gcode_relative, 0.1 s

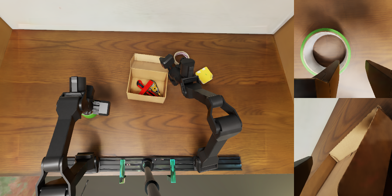R 484 -93 90, 75 48 -46, -24 -45 -86, 85. L 252 250 113, 27 -3 -96, -12 -99 0, 31. Camera 23 38 895, 33 -5 -94, -2 -100 4

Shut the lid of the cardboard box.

T1 G91 G1 X1.3 Y-0.3 Z7.2 A0.7 B-5.1 C0.3 S86.0
T2 G91 G1 X0.0 Y0.0 Z0.0 A0.0 B0.0 C0.0 S30.8
